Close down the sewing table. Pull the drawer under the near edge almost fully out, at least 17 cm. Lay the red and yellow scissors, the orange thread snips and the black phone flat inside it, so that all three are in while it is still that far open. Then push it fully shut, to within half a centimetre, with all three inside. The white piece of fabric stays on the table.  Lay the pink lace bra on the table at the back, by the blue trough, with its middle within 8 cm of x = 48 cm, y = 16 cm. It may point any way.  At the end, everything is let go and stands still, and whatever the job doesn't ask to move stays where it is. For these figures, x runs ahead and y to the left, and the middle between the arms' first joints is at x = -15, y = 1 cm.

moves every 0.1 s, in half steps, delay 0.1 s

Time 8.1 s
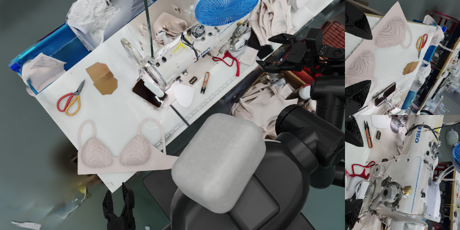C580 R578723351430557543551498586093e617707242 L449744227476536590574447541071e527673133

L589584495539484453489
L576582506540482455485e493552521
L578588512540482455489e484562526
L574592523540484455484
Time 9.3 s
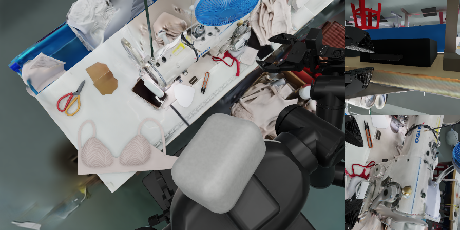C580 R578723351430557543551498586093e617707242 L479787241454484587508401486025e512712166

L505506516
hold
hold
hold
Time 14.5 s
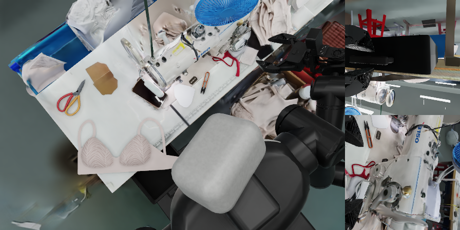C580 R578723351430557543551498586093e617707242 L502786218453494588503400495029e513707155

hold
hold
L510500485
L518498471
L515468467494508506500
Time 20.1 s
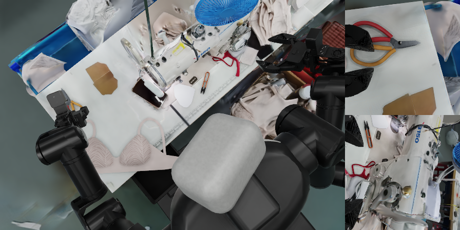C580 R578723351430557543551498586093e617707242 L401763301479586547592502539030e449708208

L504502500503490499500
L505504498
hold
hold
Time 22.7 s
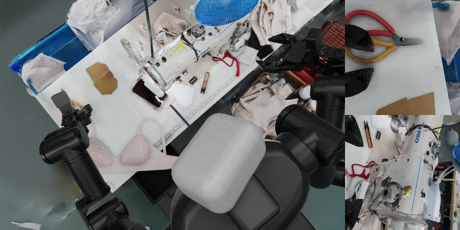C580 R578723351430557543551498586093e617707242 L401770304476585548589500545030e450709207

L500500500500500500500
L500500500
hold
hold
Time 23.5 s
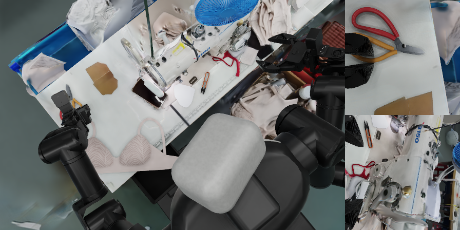C580 R578723351430557543551498586093e617707242 L401769305476584548589500545011e448708207

L501502498500500500490
L501502498500500500490
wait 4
L502492496
L504482493
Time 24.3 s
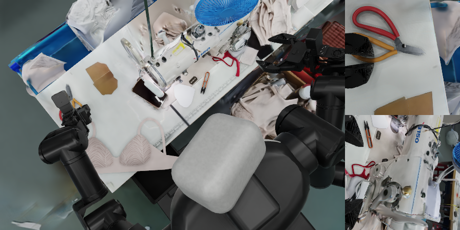C580 R578723351430557543551498586093e617707242 L401769305476584548589500545011e449708206

L504472497
L501466503
L499474506e488494496
L496484507e488492496
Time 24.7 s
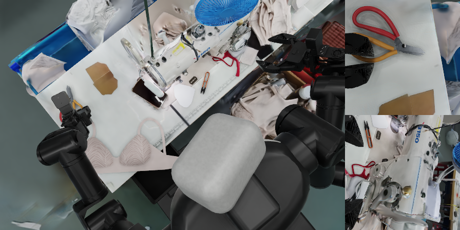C580 R578723351430557543551498586093e617707242 L403766303477585547589499545011e449709206

L491490504
L494490508
L494490508
L499494506
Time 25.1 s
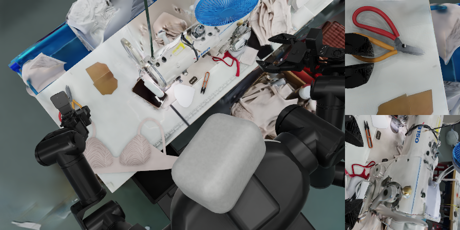C580 R578723351430557543551498586093e617707242 L402765303476585547589500545011e448708205

L500496504
hold
hold
hold
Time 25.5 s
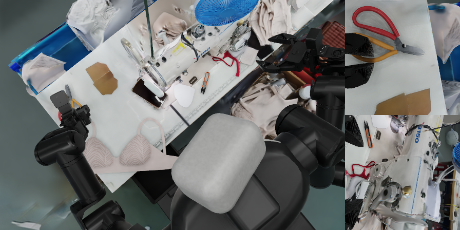C580 R578723351430557543551498586093e617707242 L402765304476584548589500545011e447708205

hold
L508490489500506500490
L517480480500512500490
L535470455500524500490
L552462440499532502490
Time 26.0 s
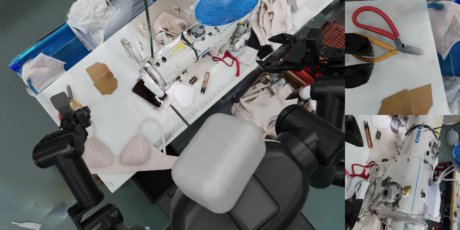C580 R578723351430557543551498586093e617707242 L405762301480584550592499539011e445707201

L566468415496540503490
L579476406497546501490e446440367
L581488394496546503490e445418355
L580498388495546504490
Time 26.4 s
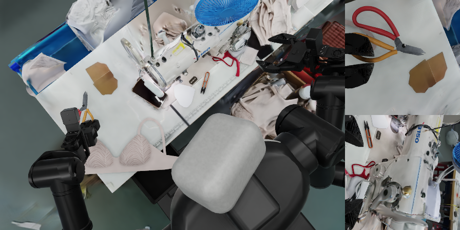C580 R578723351430557543551498586093e617707242 L420755286495584554599498511011e438699180

L588502390496548503490
L590502390496546503490
L589498389496546503490
L578498396495542502490
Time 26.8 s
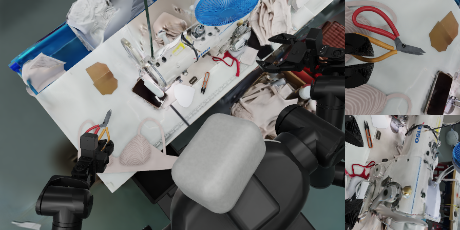C580 R578723351430557543551498586093e617707242 L437754266512584553598500478011e432678156

L551502430495528502490e495424466
L553504438497528501490e523474460
L542500455500522500490
L561500433496528498490
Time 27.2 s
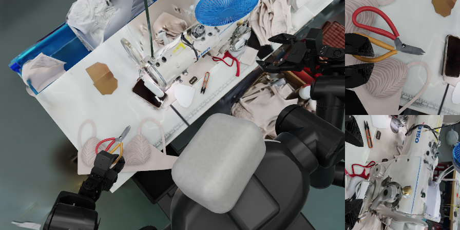C580 R578723351430557543551498586093e617707242 L449754251522585548590501457011e433663145

L574504417498532499490
L591512401499530497490
L588522402499522497490
L587530404497516496490
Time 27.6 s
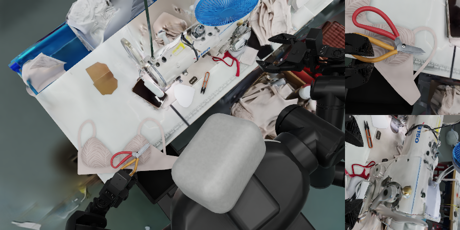C580 R578723351430557543551498586093e617707242 L463755236531585542578502438011e444661134

L587534404496514498490
L587536404496514498490
L587536408496516495490
L582540410496516495490
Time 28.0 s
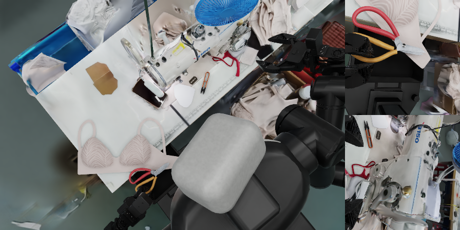C580 R578723351430557543551498586093e617707242 L479761218536585538570502429011e453654126

L553550447496514498490
L534558479495512497490
L501554519498512499490
L487550536500510500490
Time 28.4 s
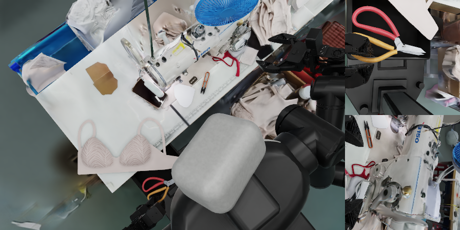C580 R578723351430557543551498586093e617707242 L488771211540585533564500423011e448654130

L477550540501516503490
L481550531499526502490e465558549
L482548525499518502490e520568504
L491544529
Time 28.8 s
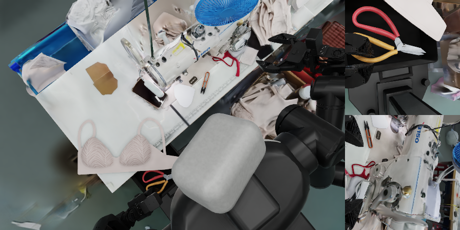C580 R578723351430557543551498586093e617707242 L485781217543586527553500415011e437664141

L493542526501478498490
L492544523500458500490
L495544518498454499490
L500544513499456497490
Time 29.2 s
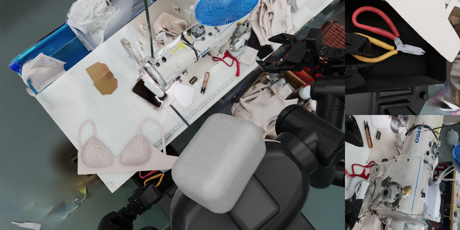C580 R578723351430557543551498586093e617707242 L482790223538586535568501426011e447675138

L497534510500466500490
L501526503498476499490
L504512502498488499490
L503504499
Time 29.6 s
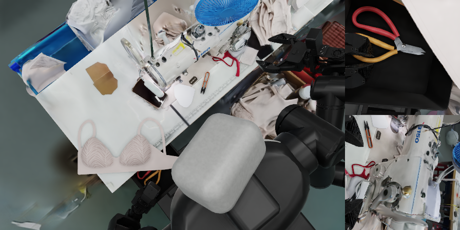C580 R578723351430557543551498586093e617707242 L481796225530586542582500442011e456681135

hold
hold
hold
L500500500500500500514
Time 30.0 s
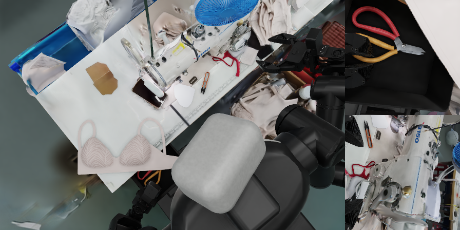C580 R578723351430557543551498586093e617707242 L482796225529586542582500443011e456682135

L500500500500500500513
L500500500500500500511
hold
hold
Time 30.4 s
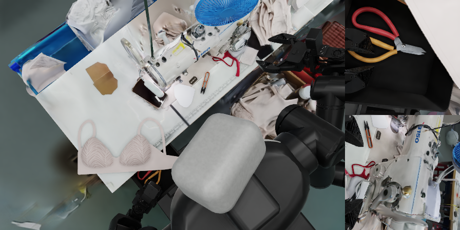C580 R578723351430557543551498586093e617707242 L482796225529586542582500443022e456681135

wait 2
L497484501
L497468501
L492442502500502500500
L487424502500504500500
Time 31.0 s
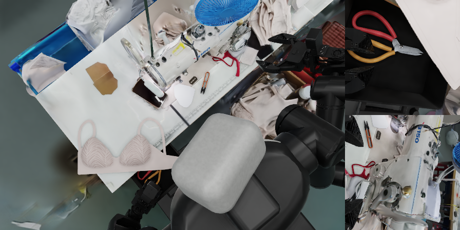C580 R578723351430557543551498586093e617707242 L481792225530586542582499443022e454678134

L475402509502514501513
L466388509502520501513
L451398519510524494519
L444414525516524483513
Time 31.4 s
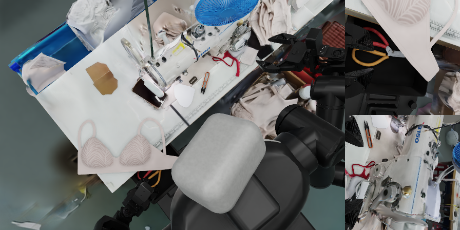C580 R578723351430557543551498586093e617707242 L478772227536584540576498435034e446665134

L426444524522522475515
L421460528529520466510
L413476526530518464514
L425488521523514469510e441536568
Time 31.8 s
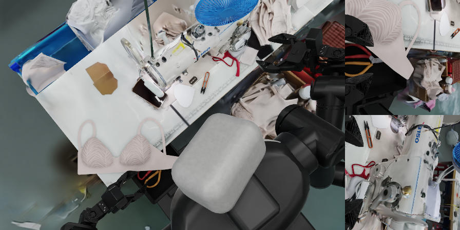C580 R578723351430557543551498586093e617707242 L467758234562563547563497422051e441663137

L444502507512512482506e494564533
L455492521521514473509
L443484535531518462508
L443496542521518486510
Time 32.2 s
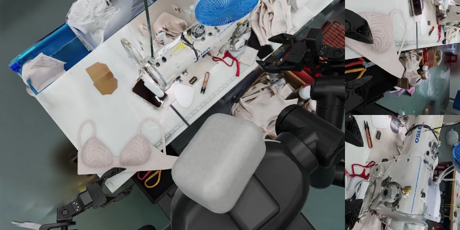C580 R578723351430557543551498586093e617707242 L457755235579541545551496414062e438676146

L452504540510518512506
L461498522496522534506
L471502516489522546500
L474496511489526551500
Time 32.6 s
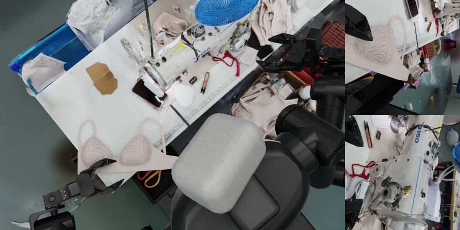C580 R578723351430557543551498586093e617707242 L448756241580549534538503407070e437687156

L476498510487526550500
L478502511487526550500
L481502510487526550500
L485502510490522544505
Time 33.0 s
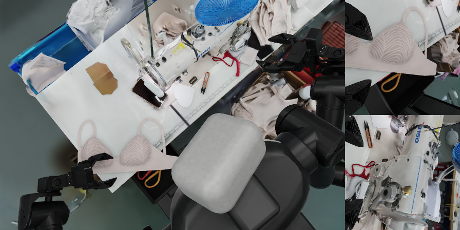C580 R578723351430557543551498586093e617707242 L442757242560579514519504402072e431678157

L489502508491520538505
L495502504492516528505
L499500506495510518500
L501500503498506508500
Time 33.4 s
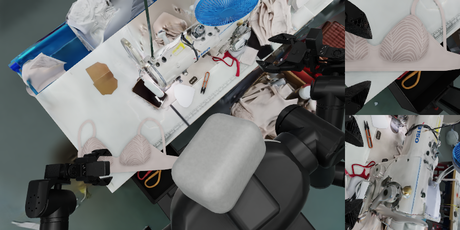C580 R578723351430557543551498586093e617707242 L440758243540592503506500400077e429677159

hold
hold
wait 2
L500512500
L497524501
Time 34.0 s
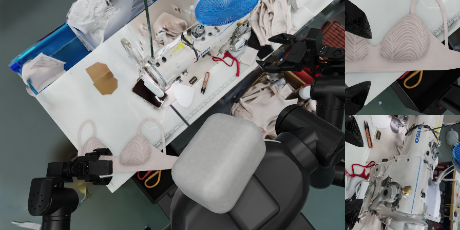C580 R578723351430557543551498586093e617707242 L440758244538593502504500400077e429678160

L498536499
L497542501
L500538500
L500530500
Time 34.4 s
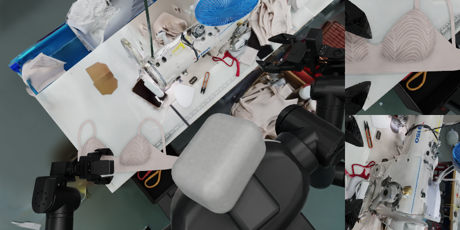C580 R578723351430557543551498586093e617707242 L439765244537593501504500400077e430681161

L500526500
L500524500
L500514500500498500468
L499506502500498500468
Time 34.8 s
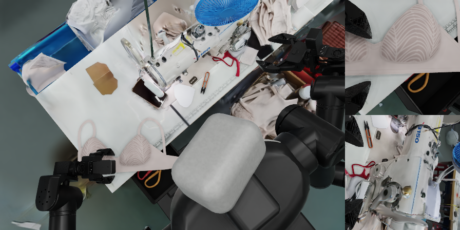C580 R578723351430557543551498586093e617707242 L439770244538593502504500400075e431684162

L498502499500498500474
L498502499500498500486
L498502499500498500486
L498502499498500499486
L499492497
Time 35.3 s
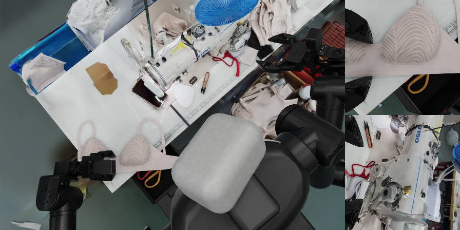C580 R578723351430557543551498586093e617707242 L439770244538593502505500400060e431684162

L499482497
L500474500
L498472504
L499482502
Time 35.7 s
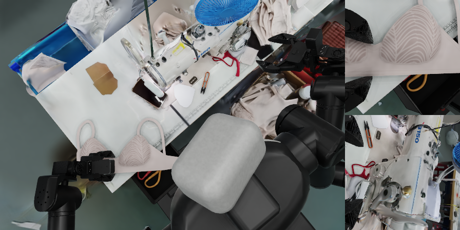C580 R578723351430557543551498586093e617707242 L439767244538592501505499400060e431683162

L499492502
hold
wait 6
L494484506
L490470515
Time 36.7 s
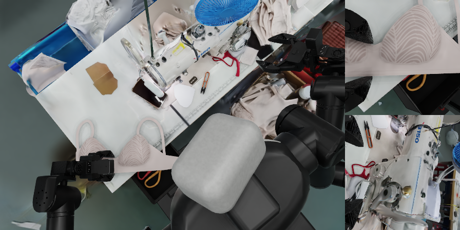C580 R578723351430557543551498586093e617707242 L439765244538592501504499400060e430682162

L469462545502488501490
L454462570502478501490
L445474600502470501490
L443488619502466501490
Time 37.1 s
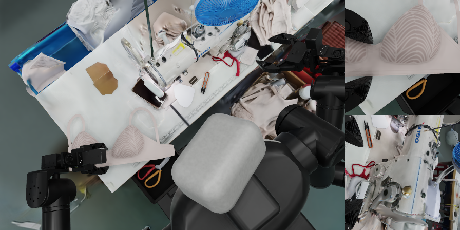C580 R578723351430557543551498586093e617707242 L433759254538593505515499401060e430685168

L457496629502464501490
L462498631502460501490
L468500633501460498490e500516606
L469502631501460498490e502504612
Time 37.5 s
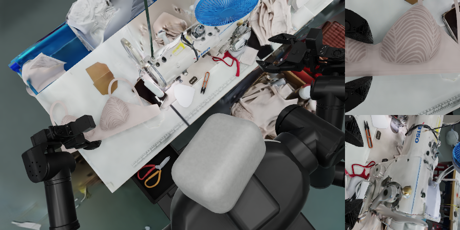C580 R578723351430557543551498586093e617707242 L423758279534593516542500409060e431693188

L471504627500464500490
L476508626500468500490
L485518601500474500490
L490524574500480500490
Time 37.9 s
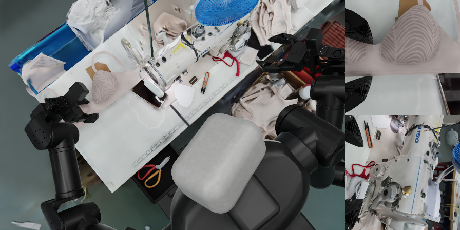C580 R578723351430557543551498586093e617707242 L417759304529592524563500423060e433694209

L495540540497490501490
L496548520
L499550506
L499546502
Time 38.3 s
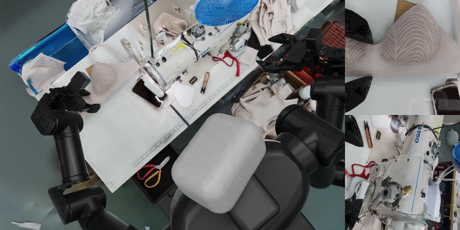C580 R578723351430557543551498586093e617707242 L416766313527593526568500427060e436693220

L500526500
L499510497
L499504497
L499504497
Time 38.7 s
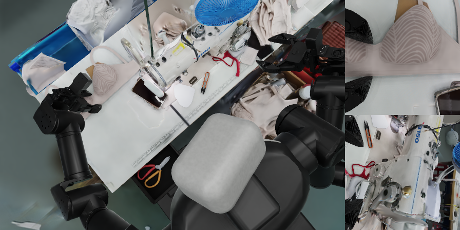C580 R578723351430557543551498586093e617707242 L416770313528593526568500427060e438694221

L499504497
L499504497
L499504497
L499504497
L499504497
L499504497500498500515
L499504497500498500515
L501502498500500500512
L499498502500500500505
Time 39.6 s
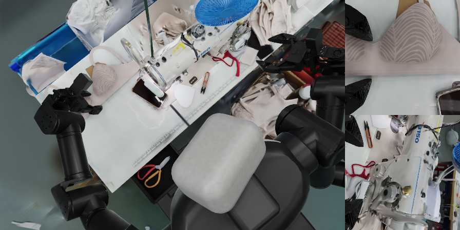C580 R578723351430557543551498586093e617707242 L416771313527593526569500427071e438694221

hold
hold
hold
L503482499
L504466497
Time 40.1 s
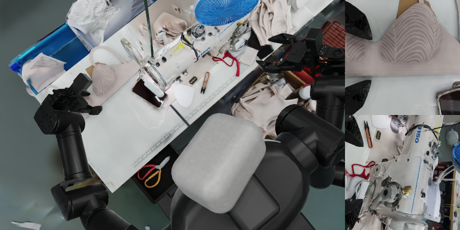C580 R578723351430557543551498586093e617707242 L416770312527593525569500427074e437694221

L509440496
L513422493
L537438499515486497500
L558464501531470494500
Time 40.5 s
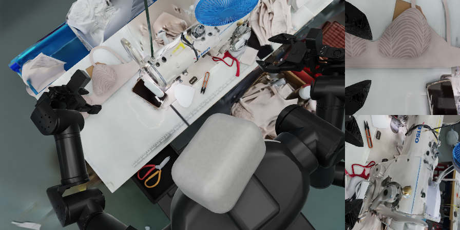C580 R578723351430557543551498586093e617707242 L419758312527592528570501429074e437695216

L585496493535462489505
L595504496538460488505
L603508498540460485507
L602508495540458485505
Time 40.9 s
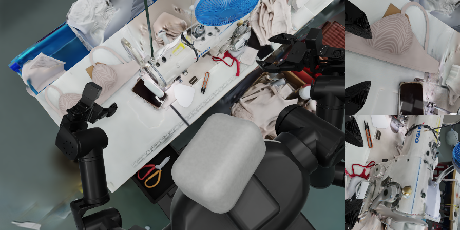C580 R578723351430557543551498586093e617707242 L434756313520580557587512452078e450709199

L599510493539456487505
L599512493539458487500
L599514493538458484505
L594516493538456484500e643492427
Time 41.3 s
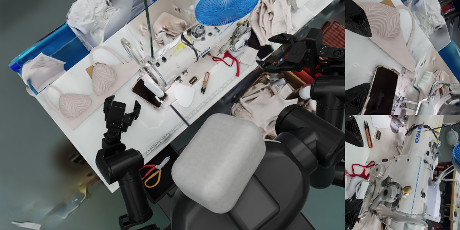C580 R578723351430557543551498586093e617707242 L452756314503558581598515485083e481720185

L581518493527452487500e617480447
L571524490515450490500
L570516501513448489500
L565518501511446488500e521496500
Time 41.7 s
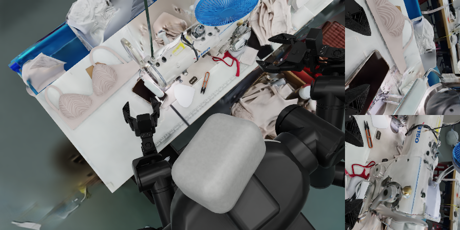C580 R578723351430557543551498586093e617707242 L464758314474542587596509525086e505718177

L564518502509448491505e492506519
L565516505508450493505
L559512509508454493505
L553510510507460495500e452518581
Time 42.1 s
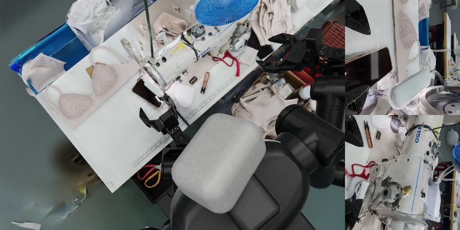C580 R578723351430557543551498586093e617707242 L474761313442539572578499563090e506718182

L536506513505474498500e450514573
L529502513504486500500
L512502507502492501500
L509500505e488502514
